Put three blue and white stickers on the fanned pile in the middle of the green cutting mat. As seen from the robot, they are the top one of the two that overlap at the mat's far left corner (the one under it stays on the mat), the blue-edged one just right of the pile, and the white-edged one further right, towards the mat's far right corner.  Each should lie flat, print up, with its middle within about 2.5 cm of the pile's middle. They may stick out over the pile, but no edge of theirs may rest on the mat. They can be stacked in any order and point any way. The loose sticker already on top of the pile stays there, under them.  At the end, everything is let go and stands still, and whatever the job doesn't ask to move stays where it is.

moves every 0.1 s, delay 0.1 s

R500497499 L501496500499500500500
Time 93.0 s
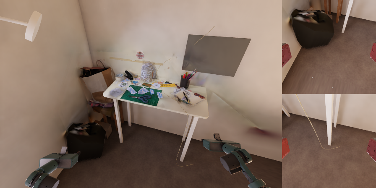C536 R606679374503570572600501495086e611639249 L397687358498566575600501502087e394642230 E500536

R501492499 L502492499497500499500
R501487497e520496500 L505481499494500499500
R501481495e527494500 L507473499491499499500
R503475493 L510464500489499499500
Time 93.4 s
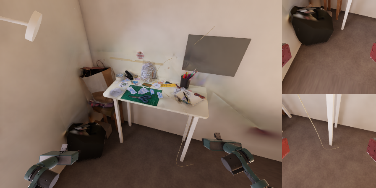C536 R605675373502569572600502495086e614638249 L399682357498572569600501502087e394642236 E500536

R502472491 L512457499487500499500
R501467490e521494500 L513449500485500499500
R501465489e525492503 L515444501483500499500
R502463488 L517440502482500499500
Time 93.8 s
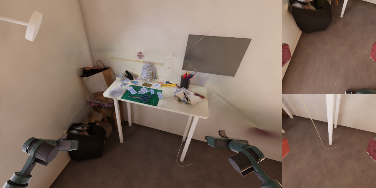C536 R606663368502570572600502495086e621637249 L404663356498586551600501502087e395637256 E500536

R501462487 L517438501482500499500
R501463487 L517439501483500499500
R501464488e518491509 L517442501483500499500
R501466489e520489510 L516446501485500499500
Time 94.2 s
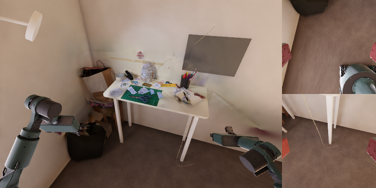C536 R606648362502570571600502495086e626635250 L411638356498597525600501501087e402621286 E500536

R502469490 L514450501487500499500
R502475492 L511460501489500499500
R501479494 L510467500490500499500
R501486496 L507478500493499500500
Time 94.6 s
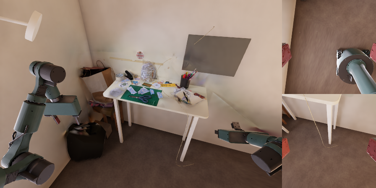C536 R606637357502570571600501495086e631632254 L416619356499600505600501501087e409602302 E500536

R501490498e509494504 L504486501497500500500
R501495499e509495503 L502495500
R501498501
R501498501
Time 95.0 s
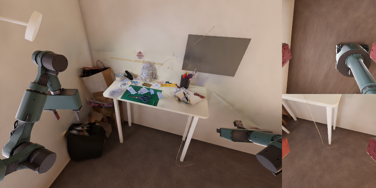C536 R606633356502570572600501495086e632630256 L417614356499600500600501501087e411595305 E500536

R501498501
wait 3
B505499499
B510499497
B515498496
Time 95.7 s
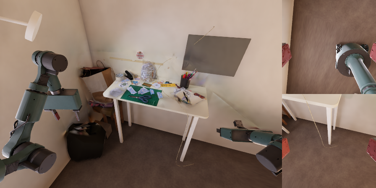C536 R606633357503570572600501496086e633630256 L418614355499600500600501501087e411595305 E500536

B517497495
B518496494
B518496494
B518496494
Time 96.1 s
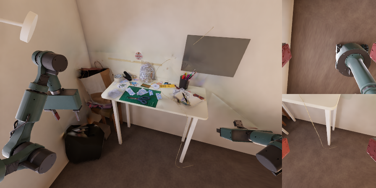C536 R606633357503570572600501496086e633630256 L418614355499600500600501501087e411595305 E500536

B518497494
B518497494
B518497494
B519496494
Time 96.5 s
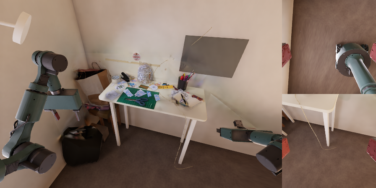C536 R606633357503570572600501496086e633630256 L418614355499600500600501501087e411595305 E500536

B519496494
B519496494
B518496494
B518496494
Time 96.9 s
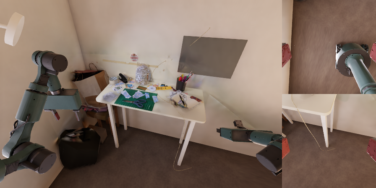C536 R606633357503570572600501496086e633630256 L418614355499600500600501501087e411595305 E500536

B518496494
B518497494
B518497494
B518497494
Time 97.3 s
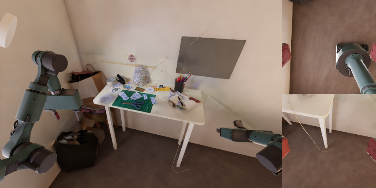C536 R606633357503570572600501496086e633630256 L418614355499600500600501501087e411595305 E500536

B518496494
B519496494
B519496494
B519496494
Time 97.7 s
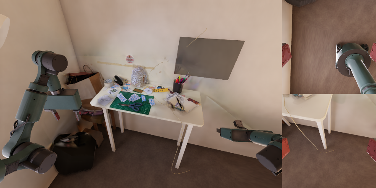C536 R606633357503570572600501496086e633630256 L418614355499600500600501501087e411595305 E500536

B518497494
B518497494
B518497494
B518496494
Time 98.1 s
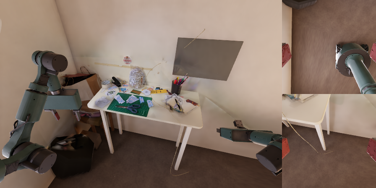C536 R606633357503570572600501496086e633630256 L418614355499600500600501501087e411595305 E500536

B518496494
B518496494
B518496494
B518496494
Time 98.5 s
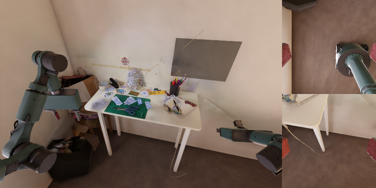C536 R606633357503570572600501496086e633630256 L418614355499600500600501501087e411595305 E500536

B519496494
B519497494
B519497494
B518497494
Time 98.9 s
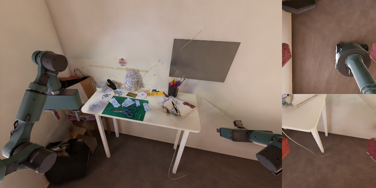C536 R606633357503570572600501496086e633630256 L418614355499600500600501501087e411595305 E500536

B518496494
B518496494
B518496494
B518496494
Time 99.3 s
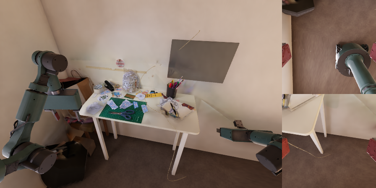C536 R606633357503570572600501496086e633630256 L418614355499600500600501501087e411595305 E500536

B518497493
B518497494
B519497494
B519496494
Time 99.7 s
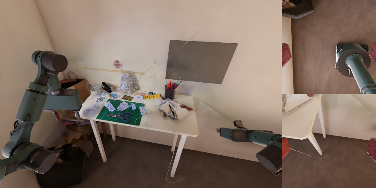C536 R606633357503570572600501496086e633630256 L418614355499600500600501501087e411595305 E500536

B519496494
B519496494
B518496494
B518497494
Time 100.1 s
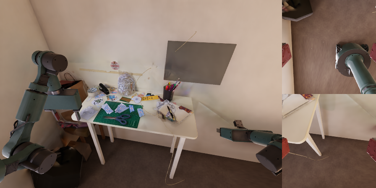C536 R606633357503570572600501496086e633630256 L418614355499600500600501501087e411595305 E500536

B518497494
B518497494
B518496494
B518496494
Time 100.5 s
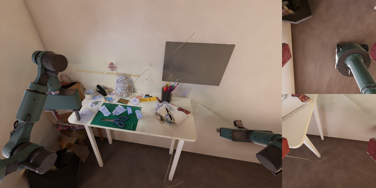C536 R606633357503570572600501496086e633630256 L418614355499600500600501501087e411595305 E500536

B518496494
B519496493
B519497494
B519497494
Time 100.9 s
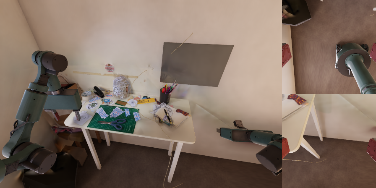C536 R606633357503570572600501496086e633630256 L418614355499600500600501501087e411595305 E500536

B518497494
B518496494
B518496494
B518496494
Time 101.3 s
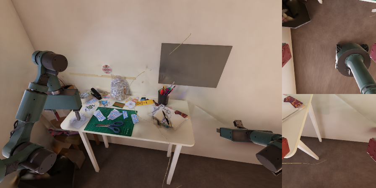C536 R606633357503570572600501496086e633630256 L418614355499600500600501501087e411595305 E500536

B519496493
B519497494
B519497494
B518497494
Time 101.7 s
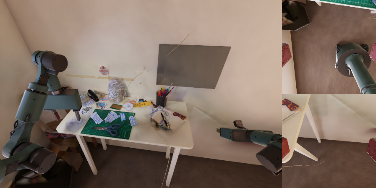C536 R606633357503570572600501496086e633630256 L418614355499600500600501501087e411595305 E500536

B518496494
B518496494
B518496494
B518497494
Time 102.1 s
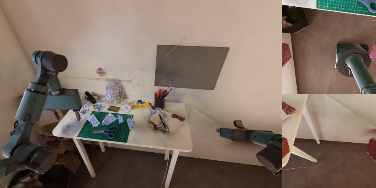C536 R606633357503570572600501496086e633630256 L418614355499600500600501501087e411595305 E500536

B518497494
B518497494
B519496494
B519496494
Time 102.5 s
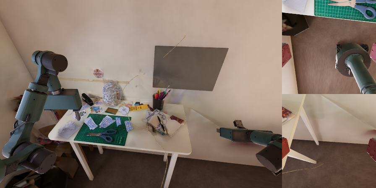C536 R606633357503570572600501496086e633630256 L418614355499600500600501501087e411595305 E500536

B519496494
B519497493
B518497493
B518497494
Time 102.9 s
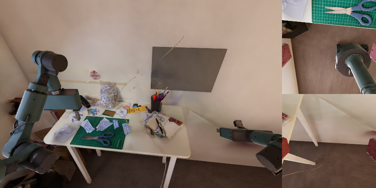C536 R606633357503570572600501496086e633630256 L418614355499600500600501501087e411595305 E500536

B518496494
B518496494
B518496494
B518497494
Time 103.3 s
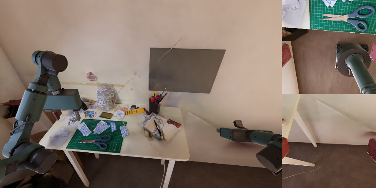C536 R606633357503570572600501496086e633630256 L418614355499600500600501501087e411595305 E500536

B518497494
B519497494
B519496494
B519496494
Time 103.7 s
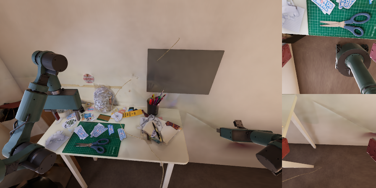C536 R606633357503570572600501496086e633630256 L418614355499600500600501501087e411595305 E500536

B519496494
B518497494
B518497494
B518497494
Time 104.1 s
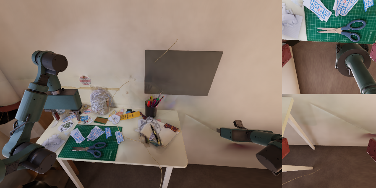C536 R606633357503570572600501496086e633630256 L418614355499600500600501501087e411595305 E500536

B518496494
B519496494
B519496494
B519497494
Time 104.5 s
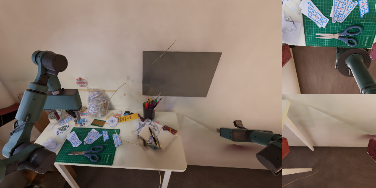C536 R606633357503570572600501496086e633630256 L418614355499600500600501501087e411595305 E500536

B518497494
B518497494
B518497494
B518496494
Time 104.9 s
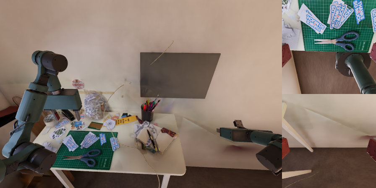C536 R606633357503570572600501496086e633630256 L418614355499600500600501501087e411595305 E500536

B519496494
B519496494
B519497494
B518497493
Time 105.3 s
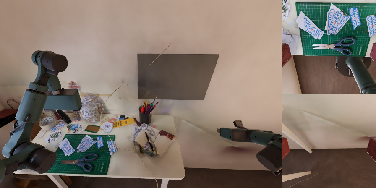C536 R606633357503570572600501496086e633630256 L418614355499600500600501501087e411595305 E500536

B518497494
B518497494
B518496494
B519496494
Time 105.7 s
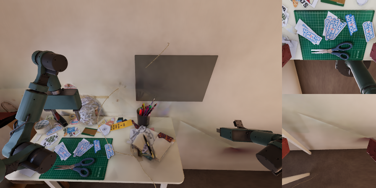C536 R606633357503570572600501496086e633630256 L418614355499600500600501501087e411595305 E500536

B519496494
B514498496
B509499497
hold
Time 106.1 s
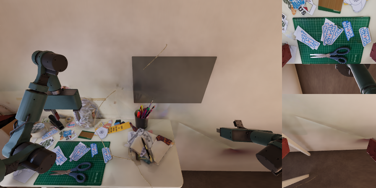C536 R606633357503570572600501496086e633630256 L418614355499600500600501501087e411595305 E500536

hold
hold
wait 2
L507505498500497500500
L514510496500495500500
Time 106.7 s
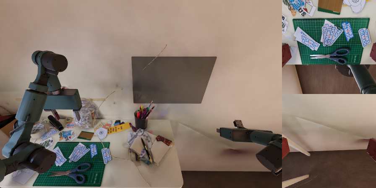C536 R606633357503570572600501496086e633630256 L418614355499600500600501502087e412596304 E500536

L528521490500492500486
L540531486500488500486
L548541483499487499483
L552547482500485499486
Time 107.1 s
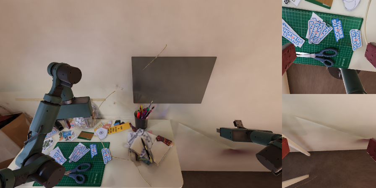C536 R606633357503570572600501496086e633630256 L431625351499600500598501518071e421603299 E500536

L549552482500486500484
L545554483499488500488
L533552487499491500491
L520549492499495500494
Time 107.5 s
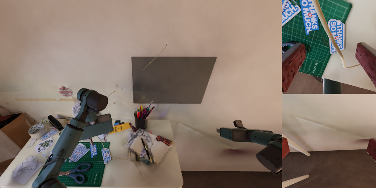C536 R606633357503570572600501496086e633630256 L452646345500600500593500537052e433615286 E500536

L509542496
L502535498
L499525499
L499515499
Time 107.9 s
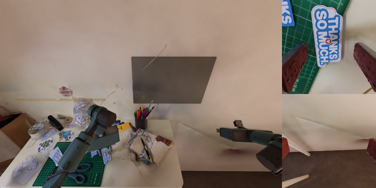C536 R606633357503570572600501496086e633630256 L456663343500600499592500540049e434620280 E500536

L500507500
L500502500
hold
hold
